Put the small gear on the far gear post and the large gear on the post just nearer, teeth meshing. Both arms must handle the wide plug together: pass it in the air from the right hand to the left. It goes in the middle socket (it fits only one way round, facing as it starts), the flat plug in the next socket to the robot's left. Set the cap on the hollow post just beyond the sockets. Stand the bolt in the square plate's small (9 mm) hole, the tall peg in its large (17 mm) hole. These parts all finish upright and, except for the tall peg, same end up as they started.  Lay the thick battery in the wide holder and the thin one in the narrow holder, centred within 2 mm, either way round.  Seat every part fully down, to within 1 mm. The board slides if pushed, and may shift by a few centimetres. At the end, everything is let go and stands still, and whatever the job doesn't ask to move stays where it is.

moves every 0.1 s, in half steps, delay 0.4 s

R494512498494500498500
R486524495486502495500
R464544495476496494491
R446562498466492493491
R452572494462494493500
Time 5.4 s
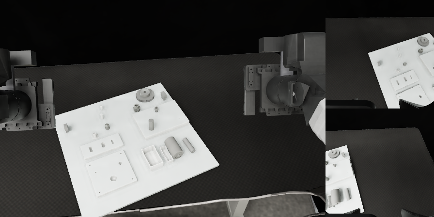C546 R555625369495565576600502505074 L427628361494569572600500508074

R455582489459496491495
R453580484457496491491
R449574486459494491500
R443578486457492489494
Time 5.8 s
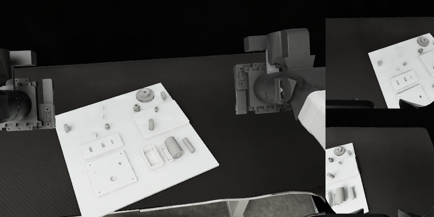C546 R547628370491568573599500512064 L427628361494569572600500508074

R445580484455492487491
R449578482457492487500
R449580480455492487500
R450580476453492484495
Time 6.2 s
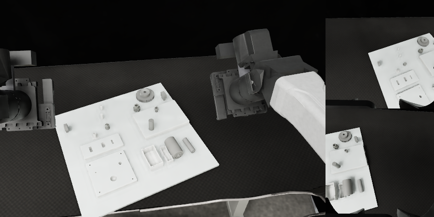C546 R537636372488579561598500519054 L427628361494569572600500508074

R452574476455492485500
R448574478457490487500
R450574478457490487500
R449570480459490487500
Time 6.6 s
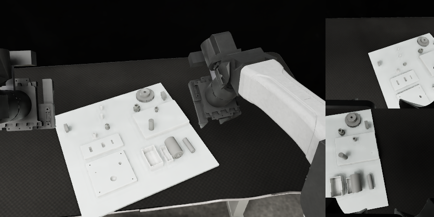C546 R527645373487588546596500527048 L427628361494569572600500508074

R468556475467494489500
R476554474471498492500
R484548475474500494500
R479548484478500494500
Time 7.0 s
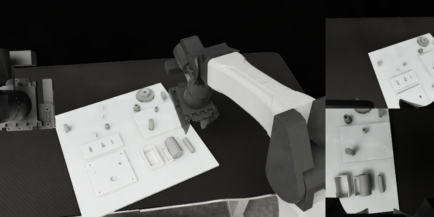C546 R517654375490594532594499534045 L427628361494569572600500508074

R479550484480498494500
R479548480480498494500
R483544481480498494500
R487540481482500495500
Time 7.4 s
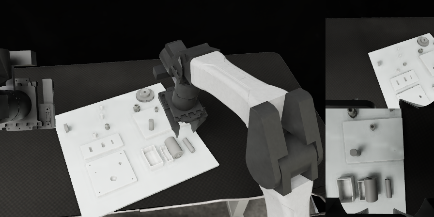C546 R512658376491596526593499537045 L427628361494569572600500508074

R489538481482500495500
R490540479482500495500
R489540481482500495500
R492538477482500495500
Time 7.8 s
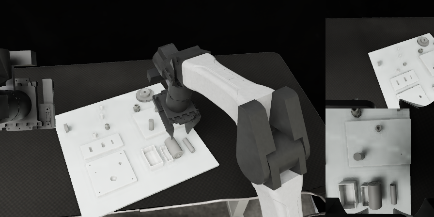C546 R509662377491597524592499538045 L427628361494569572600500508074

R496534476482502495500
R500530474482502495500
R500530474484502495500
R500530474484502495500
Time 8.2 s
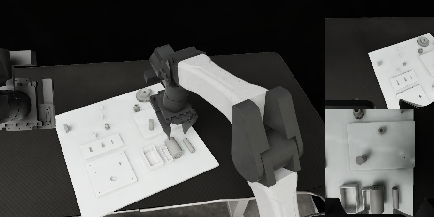C546 R507663378491597523592499539045 L427628361494569572600500508074

R502532472484502495500
R502528474484502495500
R502520480488500497500
R503510486492500497500
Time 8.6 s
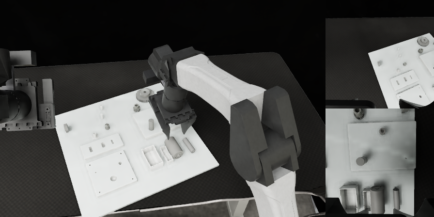C546 R507664378491597523592499539045 L427628361494569572600500508074

R502502494
hold
hold
hold
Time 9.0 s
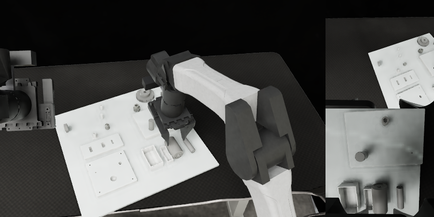C546 R507667375493598516592500539045 L427628361494569572600500508074

R497510510504494502500
R495520518504490502500
R492524519506488502500
R494530522506490502500
R494530522506490502500
R496530520506492502500
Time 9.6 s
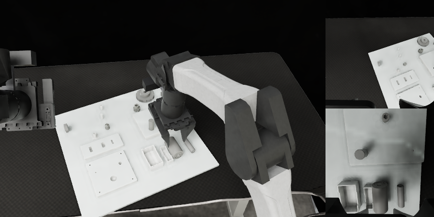C546 R507668375494599515592500539045 L427628361494569572600500508074

R499530514504494502500
R501530510502494500500
R503530508502494500500
R503528510502494500500
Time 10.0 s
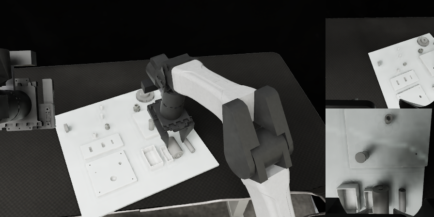C546 R506670376493599515591501541045 L427628361494569572600500508074

R503522510502494500500
R501516512504494500500
R501512514504494500500
R501512514506494500500
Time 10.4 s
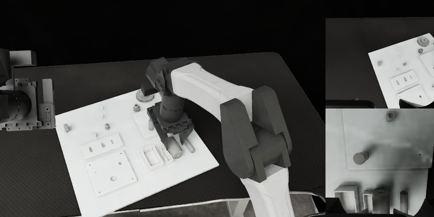C546 R506673375493599514591501541045 L427628361494569572600500508074

R501512514504494500500
R501510512
R501506508
R502502504
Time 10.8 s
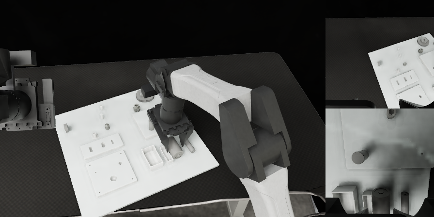C546 R506674375493599514591501541045 L427628361494569572600500508074

hold
hold
hold
hold
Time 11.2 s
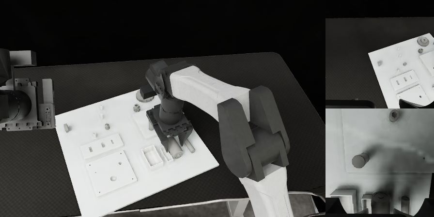C546 R506675376492599515590500544045 L427628361494569572600500508074

R502500498500502500474
R500500500500502500474
R500498500502502500486
R500498500502502500490
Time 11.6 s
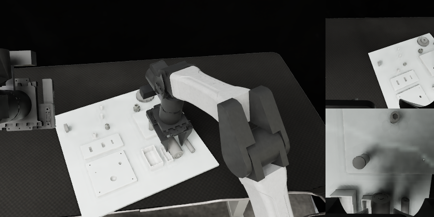C546 R506675377492599515590500544045 L427628361494569572600500508074

R500498502502502500490
R500498502500502500490
hold
hold
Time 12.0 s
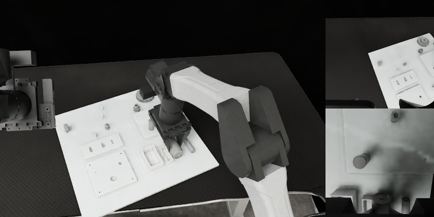C546 R506675376492599515590501544029 L427628361494569572600500508074

R500498500500500500517
R500498500500500500517
R500498500500500500514
hold
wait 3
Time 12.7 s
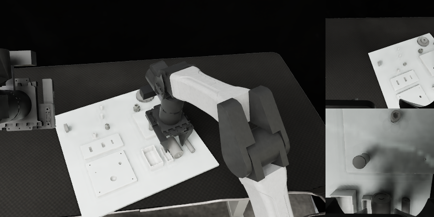C546 R506675377492599515590501544047 L427628361494569572600500508074

R505484490498502500500
R510468481494502498500
R507450485498502498500
R505430490502502500500
R500432500506502502500
R498438504508502505500
R500450500506502502500
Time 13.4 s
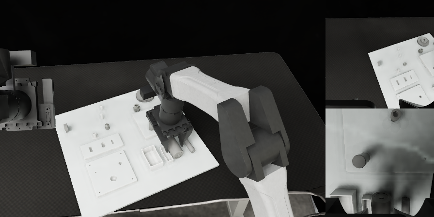C546 R506675376493599514590501544045 L427628361494569572600500508074

R502456498
R500456500506502502500
R500456502506502502500
R500460502506502504500
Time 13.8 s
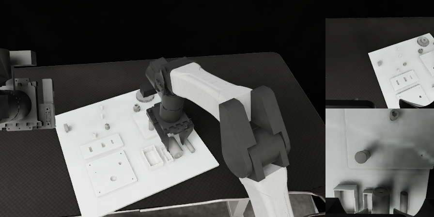C546 R506672375493599513590501544045 L427628361494569572600500508074

R500470502506500502500
R500488500
R500502498
R502510498
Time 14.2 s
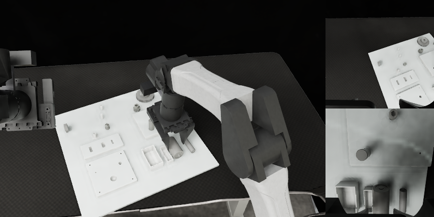C546 R506670375493599513590501544045 L427628361494569572600500508074

R502510498
R502510500
R502510500
R502510500
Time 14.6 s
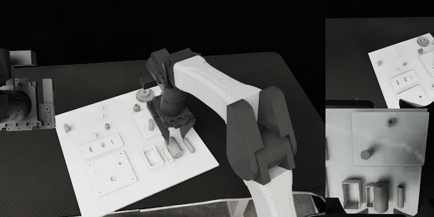C546 R506665375491598516590501544045 L427628361494569572600500508074

R502510500
R502510500
R500510500
R500510500
R497522508500500500500
R495532514
R493536517502500500500
R493542517
R493538515
R495538514
R497538508
R500540502500500498500
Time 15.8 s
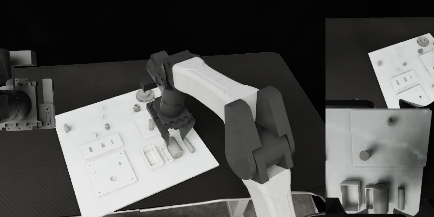C546 R506668376492598515590501544045 L427628361494569572600500508074

R502540500498500498500
R502536500
R500532502
R500528502
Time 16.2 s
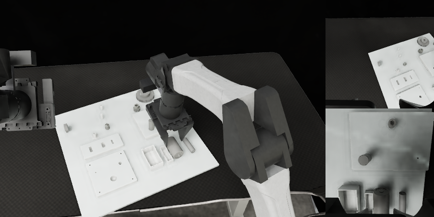C546 R505670377491598517590501544045 L427628361494569572600500508074

R498524504
R500522504
R500522504
R500522502
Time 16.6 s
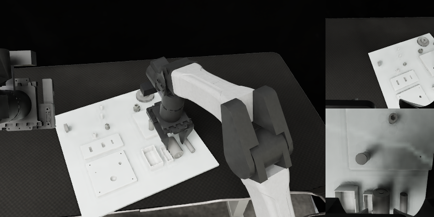C546 R506672376492598516590501543045 L427628361494569572600500508074

R498518502
R500512502
R500506502
hold
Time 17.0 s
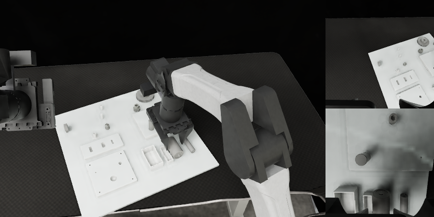C546 R506673376491598516590501543045 L427628361494569572600500508074

hold
hold
R500496500
hold
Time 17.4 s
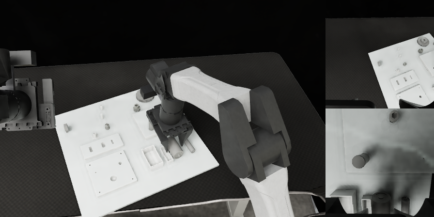C546 R506675376492598516590501543045 L427628361494569572600500508074

R500496500
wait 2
R500496500
hold
R500498500500500500474
R500500500500500500474
R500498500500500500486
R500500500500500500490
R500500500500500500490
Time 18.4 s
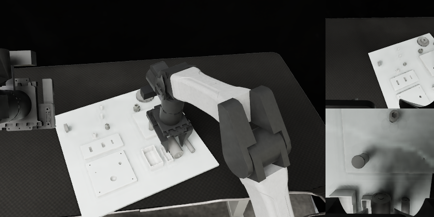C546 R506676377492598516590500543039 L427628361494569572600500508074

R500498500500500500490
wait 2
R500498500500500500517
R500500500500500500517
R500500500500500500514
hold
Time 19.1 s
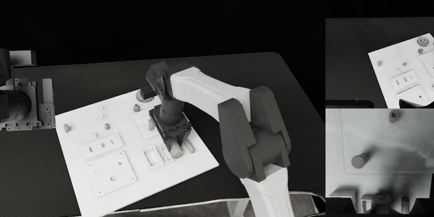C546 R506676377492598516590500543029 L427628361494569572600500508074

hold
hold
hold
R505484488496500498500
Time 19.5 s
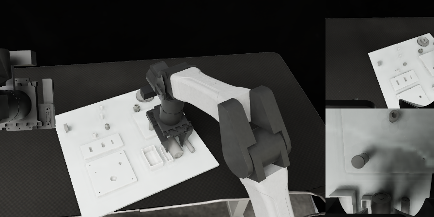C546 R506676377492598516590500543045 L427628361494569572600500508074

R510468479492500497500
R507450485496500500500
R500430496502500502500
R496436502506500504500
R496448502506500504500
R500462496
R500464496
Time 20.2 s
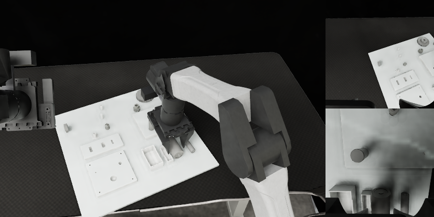C546 R507674375494599513590500543045 L427628361494569572600500508074

R498464498
R498464500504500504500
R498466502506500504500
R496472502506500504500
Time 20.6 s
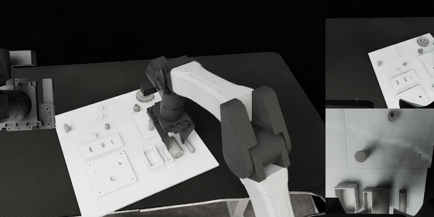C546 R507671375493599513590500543045 L427628361494569572600500508074

R496484500
hold
R500508498
R500510498
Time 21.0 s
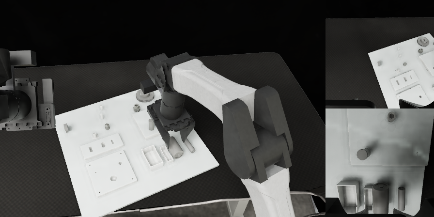C546 R507668375493599515590500543045 L427628361494569573600500508074

R500510498
R498508498
R498508498
R500508498
R500508498
R500508498
R500508498
R497520508
R495530514500502500500
R493534517
R493542517
R491544517
R493542515
R495542510
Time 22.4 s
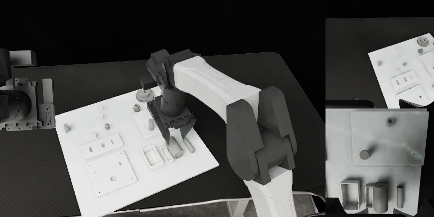C546 R506666375492598516590500543045 L427628361494569573600500508074

R500546504
R502546500496502500500
R500540502
R500532506
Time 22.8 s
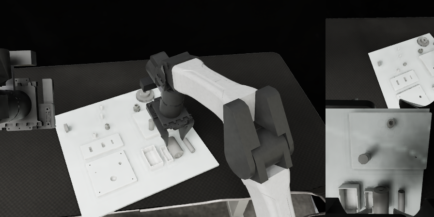C546 R506669377491598517590500543045 L427628361494569573600500508074

R500530504
R500530502
R500530504
R500528504
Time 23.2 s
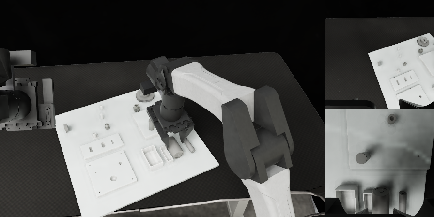C546 R506671376492598516590500543045 L427628361494569573600500508074

R500524504
R502518502
R502508502
hold
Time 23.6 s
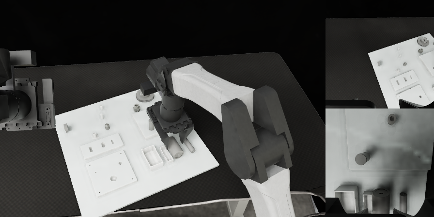C546 R506672376492598516590501543045 L427628361494569573600500508074

hold
hold
hold
hold
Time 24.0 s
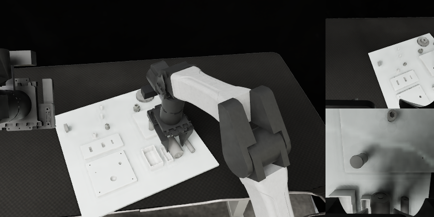C546 R506675377492598515591500542045 L427628361494569573600500508074

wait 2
R500498500500498498474
R500500500500500498474
R500500500500500498486
R500500500500500498490
R500500500500500498490
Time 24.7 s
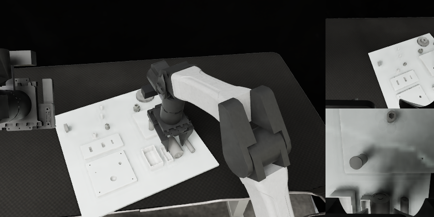C546 R506675377492598516591501542039 L427628361494569573600500508074

R500500500500500498490
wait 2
R500498500500500500517
R500498500500500500517
R500500500500500500514
hold
